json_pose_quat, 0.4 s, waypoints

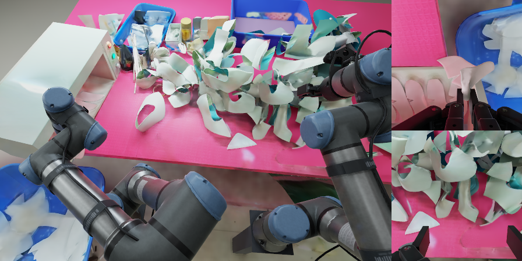R 376 -373 415, 47 -1 -88, -3 -100 0, 88. L 248 502 231, 5 33 -94, -99 15 0, 9. Camera -140 3 1012, 51 2 -86, 6 -100 1
{"right": {"position": [0.376, -0.373, 0.415], "rotation": [0.002, 0.970, -0.014, 0.243], "gripper": 0.088}, "left": {"position": [0.248, 0.502, 0.231], "rotation": [0.129, -0.643, 0.747, 0.111], "gripper": 0.009}}

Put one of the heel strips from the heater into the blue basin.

{"left": {"position": [0.121, 0.577, 0.163], "rotation": [0.100, -0.647, 0.751, 0.086], "gripper": 0.000}}
